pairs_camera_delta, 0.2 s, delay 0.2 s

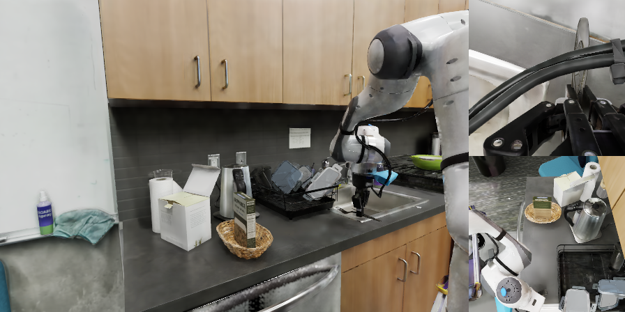R 504 230 908, 2 99 15, -72 11 -68, 12. Camera 523, -3 -99 -12

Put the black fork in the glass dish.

position x=+50 y=-51 z=+26 rotation rx=+3.0 ry=-0.8 rz=+1.4 grip=-12
